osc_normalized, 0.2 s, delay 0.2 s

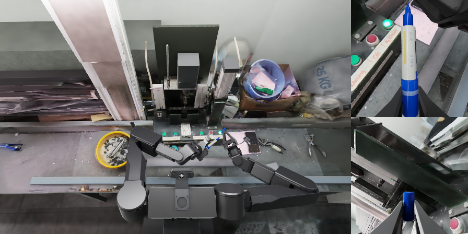R 381 -261 216, 91 37 17, 33 -43 -84, 14. L 300 -152 168, 33 -61 -72, -83 -55 8, 18. Camera -89 24 1266, 48 0 -88, -1 -100 0

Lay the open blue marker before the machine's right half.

[-0.011, -0.120, -0.122, -0.401, 0.001, 0.321, 1.00, 0.046, 0.035, -0.253, 0.235, 0.055, -0.328, 1.00]
